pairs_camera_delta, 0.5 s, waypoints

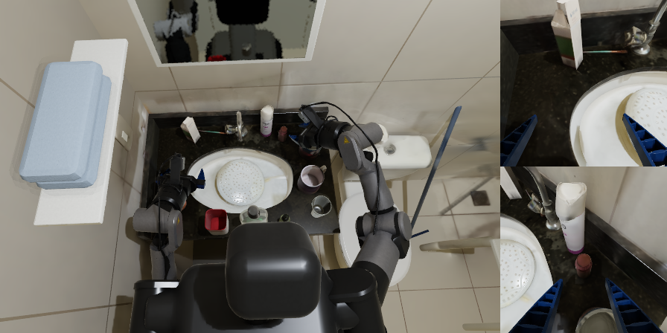R 167 -126 1098, -52 -18 83, 65 -72 26, 52. L -226 14 1090, 9 -53 85, 99 9 -5, 101. Camera 1106, -2 -37 -93

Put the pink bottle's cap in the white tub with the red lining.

R: position x=-37 y=-12 z=+60 rotation rx=-1.3 ry=+0.6 rz=-0.7 grip=-1
